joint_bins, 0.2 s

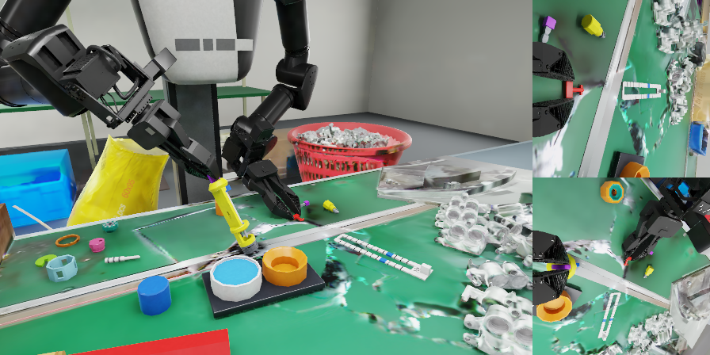R joints 14 -39 14 -127 26 -5 70, 265 -70 159, 6 67 -74, 83 37 41, 6. L joints 22 23 -56 -91 23 -25 68, 220 134 10, 81 28 -52, 33 -94 1, 21. Camera 835 -222 366, -85 39 -34, 42 91 -2

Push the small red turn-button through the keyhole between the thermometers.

127 127 127 130 126 127 128 0 128 128 128 128 128 128 128 17
